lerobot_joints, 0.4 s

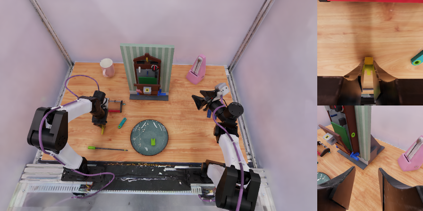R joints -12 60 28 37 -49 4, 335 -248 255, 80 60 4, 60 -80 0, 44. L joints -10 97 53 -37 -1 -9, 263 256 16, 13 0 -99, -2 -100 0, 15. Camera -120 -49 917, 50 -1 -86, 1 -100 2
{"right_j1.pos": -11.8, "right_j2.pos": 60.1, "right_j3.pos": 28.0, "right_j4.pos": 37.4, "right_j5.pos": -48.8, "right_j6.pos": 4.1, "right_grip.pos": 52, "left_j1.pos": -9.9, "left_j2.pos": 97.3, "left_j3.pos": 52.9, "left_j4.pos": -37.4, "left_j5.pos": -1.1, "left_j6.pos": -8.9, "left_grip.pos": 17}

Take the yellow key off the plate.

{"right_j1.pos": -11.8, "right_j2.pos": 60.1, "right_j3.pos": 28.0, "right_j4.pos": 37.4, "right_j5.pos": -48.8, "right_j6.pos": 4.1, "right_grip.pos": 53, "left_j1.pos": -9.9, "left_j2.pos": 93.7, "left_j3.pos": 58.2, "left_j4.pos": -46.3, "left_j5.pos": -1.3, "left_j6.pos": -9.2, "left_grip.pos": 0}
